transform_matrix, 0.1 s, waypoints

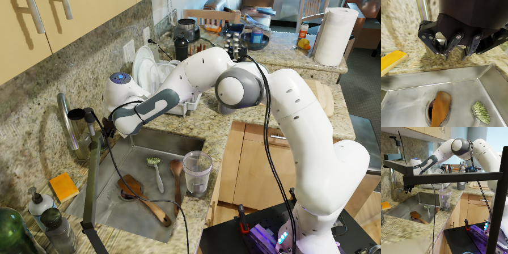R 607 543 212, 25 27 -93, 73 -68 0, 42. Camera -304 493 961, 73 -26 -63, -33 -94 0
matrix: 0.636 0.729 0.254 0.607 0.675 -0.685 0.274 0.543 0.374 -0.003 -0.928 0.212; gripper: 0.042

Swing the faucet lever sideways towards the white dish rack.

matrix: 0.619 0.743 0.253 0.615 0.689 -0.669 0.279 0.550 0.377 0.001 -0.926 0.206
